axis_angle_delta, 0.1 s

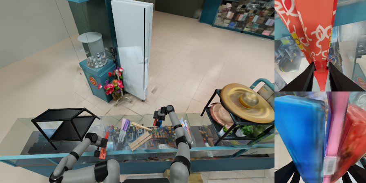R 578 -188 67, 16 -5 -99, 30 95 0, 59. L 368 318 38, 20 -5 -98, 22 98 0, 24. Camera -74 32 1166, 68 -2 -73, -4 -100 -1

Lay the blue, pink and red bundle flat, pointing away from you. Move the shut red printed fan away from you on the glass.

right position: 0.0 0.0 0.1; rotation: -0.78 -0.48 -0.39 0.6; gripper: 1.8
left position: 0.2 0.1 0.3; rotation: 0.57 -0.80 -0.19 1.1; gripper: 0.0
